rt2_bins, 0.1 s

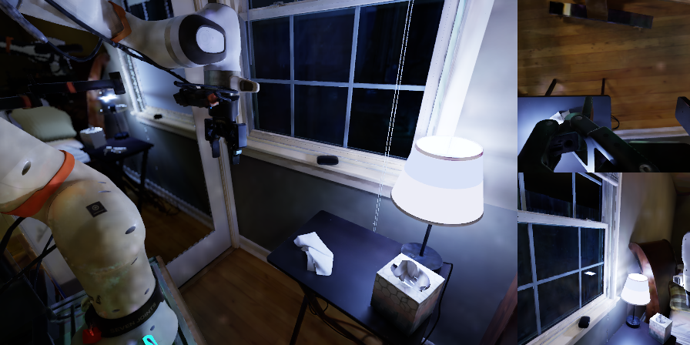R 307 113 410, -15 -8 -98, -14 99 -6, 80. Camera 38 -446 686, 49 74 -46, 81 -58 -7

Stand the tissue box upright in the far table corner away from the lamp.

0 134 119 124 128 123 127 23
